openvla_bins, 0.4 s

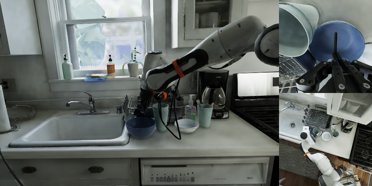R 19 112 937, -15 85 51, -50 38 -78, 5. Camera 439, -4 -97 -22

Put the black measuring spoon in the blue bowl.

129 128 128 128 129 129 0
